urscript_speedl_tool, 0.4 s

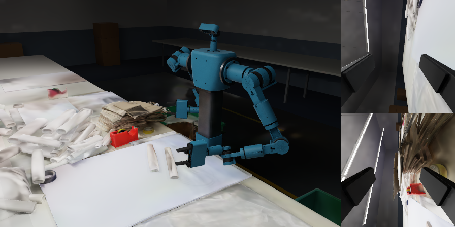R -20 765 2222, -98 0 21, 0 100 0, 72. L 41 755 1402, -91 -4 -42, -7 100 6, 72. Camera 951, 0 34 94, 100 0 0

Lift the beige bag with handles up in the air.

speedl(in_tool([0.002, 0.008, 0.185, 0.00, 0.00, 0.00]), a=5) # right
rq_move(0) # right
speedl(in_tool([0.000, 0.000, 0.000, 0.00, 0.00, 0.00]), a=5) # left
rq_move(0) # left
